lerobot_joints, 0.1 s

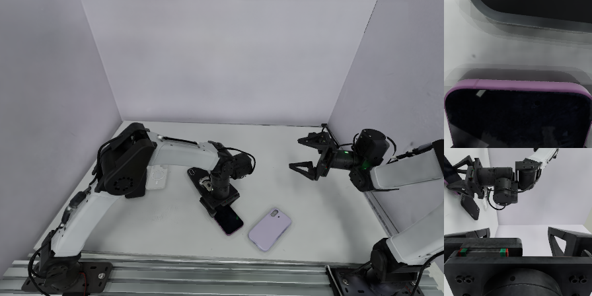R joints 3 86 27 58 -78 90, 280 -219 225, 16 99 0, 2 0 100, 99. L joints -60 135 104 -59 0 -98, 228 14 13, 0 0 -100, 62 -79 0, 72. Camera -198 11 652, 76 0 -65, 1 -100 2
{"right_j1.pos": 3.2, "right_j2.pos": 85.7, "right_j3.pos": 27.1, "right_j4.pos": 57.7, "right_j5.pos": -77.7, "right_j6.pos": 89.7, "right_grip.pos": 100, "left_j1.pos": -59.6, "left_j2.pos": 134.8, "left_j3.pos": 103.6, "left_j4.pos": -58.6, "left_j5.pos": 0.2, "left_j6.pos": -97.7, "left_grip.pos": 72}

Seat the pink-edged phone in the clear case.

{"right_j1.pos": 3.2, "right_j2.pos": 85.7, "right_j3.pos": 27.1, "right_j4.pos": 57.7, "right_j5.pos": -77.7, "right_j6.pos": 89.7, "right_grip.pos": 100, "left_j1.pos": -58.8, "left_j2.pos": 131.4, "left_j3.pos": 107.8, "left_j4.pos": -66.8, "left_j5.pos": 0.1, "left_j6.pos": -95.5, "left_grip.pos": 51}
